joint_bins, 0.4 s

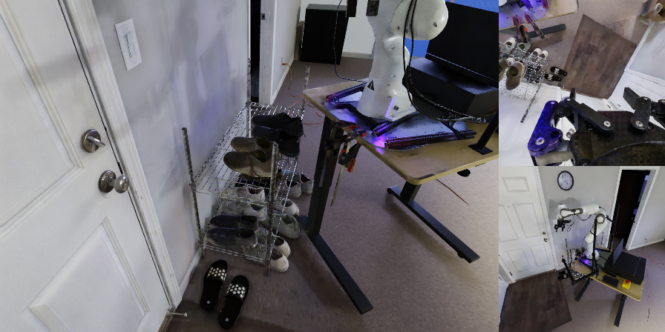R joints 7 -34 14 -134 20 109 30, 366 219 439, 9 20 -97, 24 95 22, 88. Camera 827 752 570, -29 -73 -62, -93 37 0

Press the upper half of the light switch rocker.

117 151 127 144 93 143 153 255
